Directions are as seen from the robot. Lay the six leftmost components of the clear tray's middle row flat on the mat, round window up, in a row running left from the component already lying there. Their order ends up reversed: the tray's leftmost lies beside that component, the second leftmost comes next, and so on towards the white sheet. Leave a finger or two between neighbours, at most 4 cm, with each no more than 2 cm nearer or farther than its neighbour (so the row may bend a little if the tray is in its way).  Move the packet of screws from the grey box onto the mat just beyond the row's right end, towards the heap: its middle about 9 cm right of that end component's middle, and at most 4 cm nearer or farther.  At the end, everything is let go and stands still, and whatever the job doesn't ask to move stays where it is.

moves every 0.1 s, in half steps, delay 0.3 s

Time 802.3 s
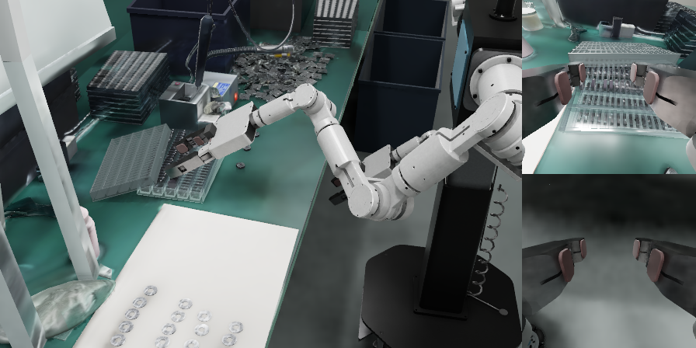C536 R576900771427567515519499598101e710772723 L439773640418555514514496599101e567749561 E500528

L500504500
L500504498
L500506500
L500508500
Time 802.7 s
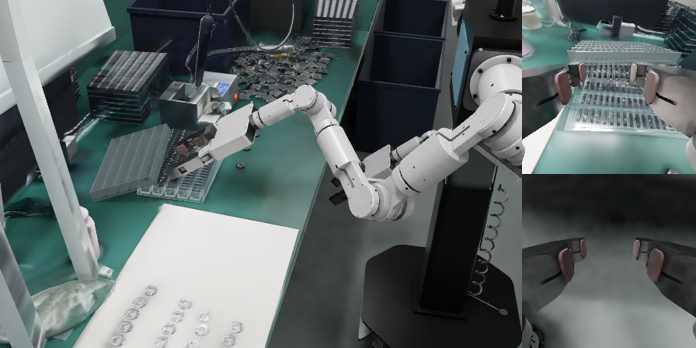C536 R576900771427567515519499598101e710772723 L439774640418556514514496599101e567749561 E500528

L500504498
L500502500
L500504500
hold
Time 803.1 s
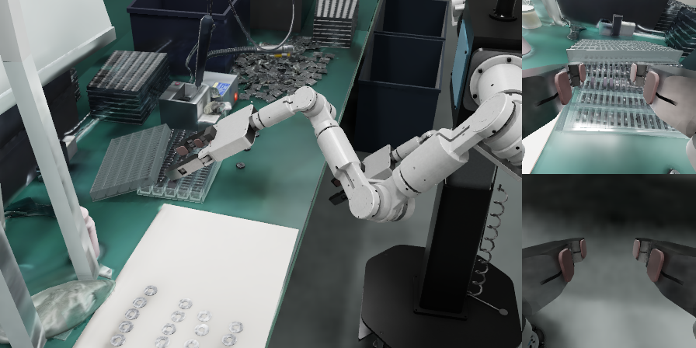C536 R576900771427567515519499598101e710772723 L439775640418555514514496599101e567750561 E500528

hold
hold
hold
L498504500500500498500
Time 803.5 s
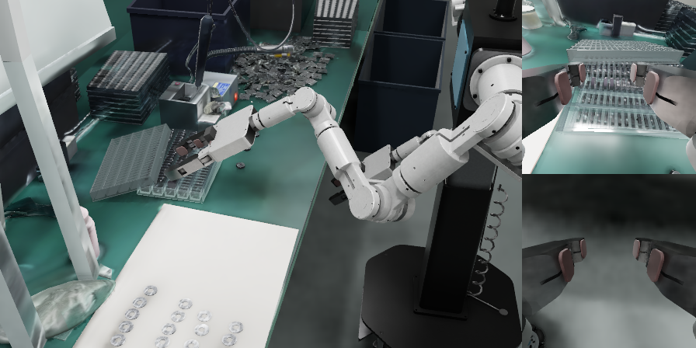C536 R576900771427567515519499598101e710772723 L439775640418555514514496599101e567749561 E500528

L496506501501500494500
L496502501500500492500
L496498499499498494500
L496498501499498494500
L496500503499500494500e480472500
L494498501501500494500e477470496
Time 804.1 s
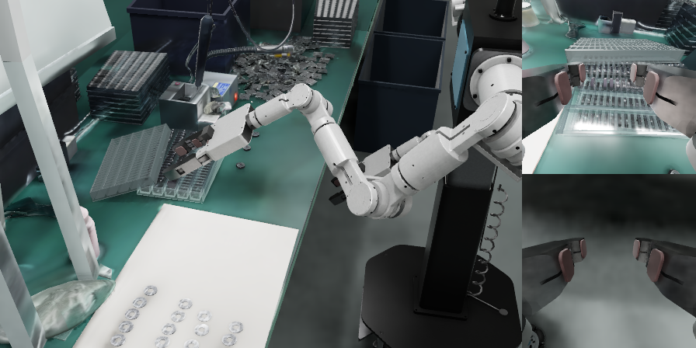C536 R576900771427567515519499598101e710772723 L438775640420559513514497599101e564746562 E500528

L493498497498500492500
L494500501
L494500501
hold
